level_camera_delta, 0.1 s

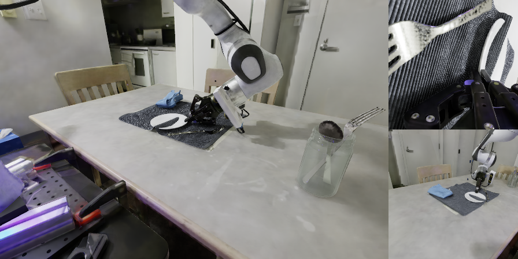R -23 278 646, -81 57 10, -57 -82 7, 6. Camera 299, 0 44 90, 100 1 0

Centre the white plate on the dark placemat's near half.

R499498498500500500497
